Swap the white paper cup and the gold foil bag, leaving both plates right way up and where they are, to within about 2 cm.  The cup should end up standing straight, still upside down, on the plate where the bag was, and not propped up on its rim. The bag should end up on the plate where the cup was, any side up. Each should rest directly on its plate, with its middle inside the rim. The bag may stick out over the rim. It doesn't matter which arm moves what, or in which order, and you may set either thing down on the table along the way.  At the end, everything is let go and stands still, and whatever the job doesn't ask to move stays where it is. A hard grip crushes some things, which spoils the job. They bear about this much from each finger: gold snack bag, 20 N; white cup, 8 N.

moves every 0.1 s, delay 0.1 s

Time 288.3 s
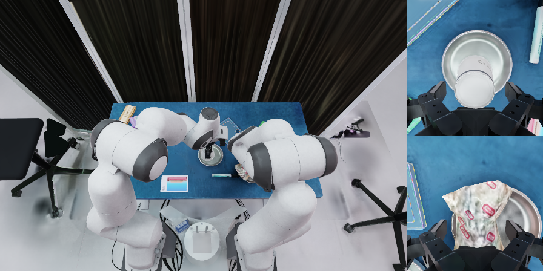C561 R564792368491599512551514415085e555635309 L507781383500600500499500400085e453640316

hold
hold
R500498500
R499498499
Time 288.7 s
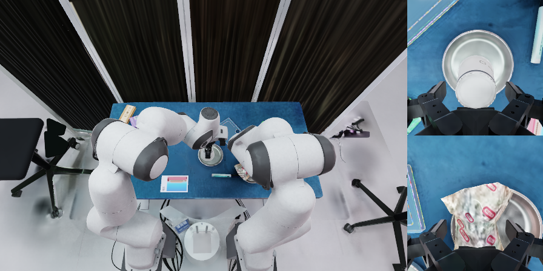C561 R565793368492599511551514415085e555636311 L507781384500600500499500400085e453640317

R499498499
R499498499
R499498499
R499498499
R499498499
R499498499
R499498499
R499498499
R499498499
R499498499
R499498499
R499498499500500500476 L500499499500501500473
R500499499500500500476 L500499499500501500473
R500499498500500500477 L500499499500501500474
R500500497499500500492 L500499499500501500489
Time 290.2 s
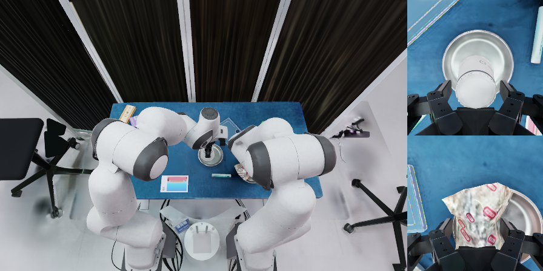C561 R565792368492599512551514415069e555636310 L507781384500600500499500400070e453640317

R500501497
hold
hold
hold
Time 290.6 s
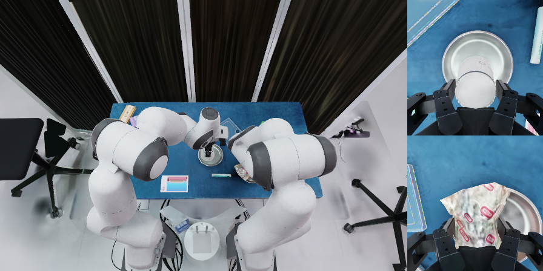C561 R565792368492599512551514415062e555636310 L507781384500600500499500400058e453640317

hold
hold
hold
L499502500
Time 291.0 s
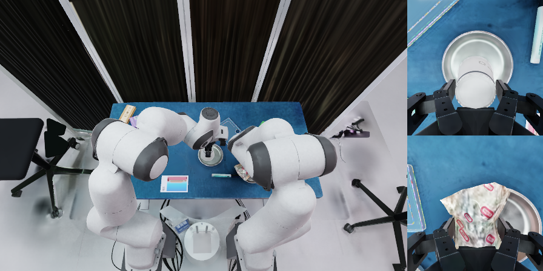C561 R565792368492599511551514415062e555636310 L507781384500600500498500400058e453640317

L499506500
L499509500
L499513500
L499514500
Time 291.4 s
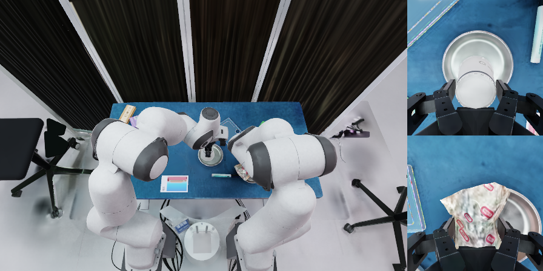C561 R565792368492599511551514415062e555636310 L507781384500600500497500400058e453640317

L499516500
L499514500
L499512500
L499510500
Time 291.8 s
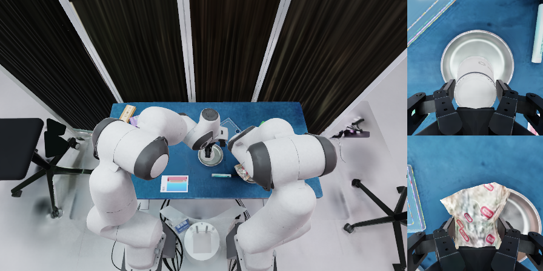C561 R565792368492599511551514415062e555636310 L507783383500600500497500400058e453641318

L499509501
L499509501
L499508500
L500506500
